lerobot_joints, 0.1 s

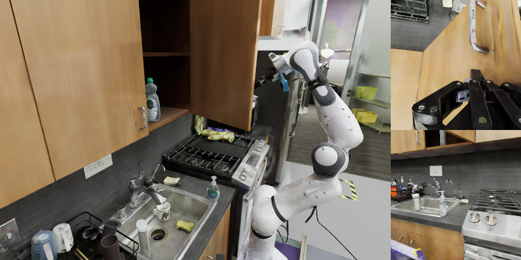R joints 9 -52 -35 -86 3 85 -38, 197 -276 702, 77 17 -62, -22 98 -1, 0. Camera -107 814 880, 46 -82 -34, -87 -49 0
{"j1.pos": 8.6, "j2.pos": -52.3, "j3.pos": -35.4, "j4.pos": -86.1, "j5.pos": 2.7, "j6.pos": 84.7, "j7.pos": -37.6, "grip.pos": 0}

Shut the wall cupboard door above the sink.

{"j1.pos": 2.3, "j2.pos": -55.1, "j3.pos": -27.3, "j4.pos": -94.8, "j5.pos": 3.9, "j6.pos": 89.9, "j7.pos": -30.8, "grip.pos": 0}
